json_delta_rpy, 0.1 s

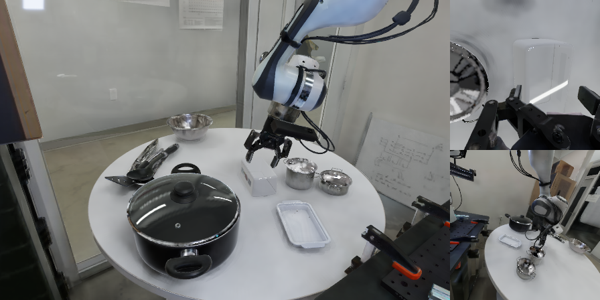R 607 10 72, 12 29 -95, 33 89 31, 81. Camera 33 541 504, 74 -51 -44, -56 -83 2

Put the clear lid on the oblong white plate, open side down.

{"arm": {"position": {"x": -0.2, "y": 1.4, "z": -0.9}, "rotation": {"roll": -0.6, "pitch": 0.5, "yaw": 0.1}, "grip": 1.00}}
